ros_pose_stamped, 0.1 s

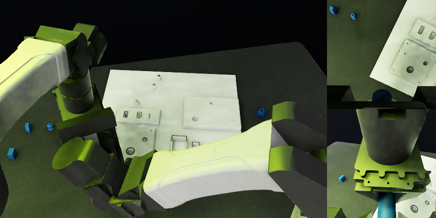R 283 83 127, 91 20 -37, 21 -98 0, 46. L 316 87 136, 21 5 -98, 19 -98 -1, 29. Camera -131 12 717, 65 -12 -75, -19 -98 0
right_pose: {position: {x: 0.2832, y: 0.0825, z: 0.1275}, orientation: {x: -0.823, y: -0.089, z: -0.558, w: 0.062}}
right_gripper: {position: 0.0463}
left_pose: {position: {x: 0.3157, y: 0.0867, z: 0.1359}, orientation: {x: -0.990, y: -0.095, z: -0.107, w: 0.014}}
left_gripper: {position: 0.0293}

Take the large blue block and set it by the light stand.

right_pose: {position: {x: 0.2824, y: 0.0804, z: 0.1279}, orientation: {x: -0.823, y: -0.085, z: -0.559, w: 0.056}}
right_gripper: {position: 0.0471}
left_pose: {position: {x: 0.3157, y: 0.0867, z: 0.1359}, orientation: {x: -0.989, y: -0.096, z: -0.107, w: 0.013}}
left_gripper: {position: 0.0000}
